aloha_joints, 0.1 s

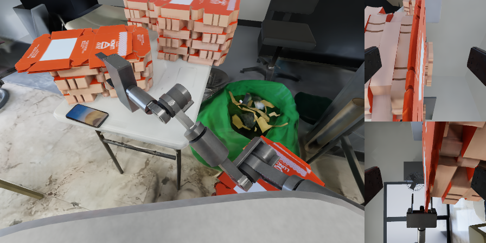R joints 147 -112 -125 -70 1 41 107, 621 202 207, 80 60 -5, -4 -3 -100, 93. L joints -127 -55 83 -69 -99 62 -27, 745 578 211, 78 -63 -3, 3 -1 100, 94. Torso joints 27. Base. Head -6 50. Camera 60 -9 564, 63 -7 -77, -11 -99 0
[-2.225, -0.960, 1.445, -1.198, -1.724, 1.076, -0.475, 1.00, 2.560, -1.954, -2.176, -1.230, 0.022, 0.710, 1.862, 0.99, 0.027, 0.000, 0.000, 0.000, -0.104, 0.873]

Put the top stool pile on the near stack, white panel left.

[-2.281, -0.913, 1.524, -1.235, -1.669, 1.073, -0.596, 1.00, 2.638, -1.974, -2.135, -1.240, 0.076, 0.847, 1.830, 1.00, 0.027, 0.000, 0.000, 0.001, -0.104, 0.873]
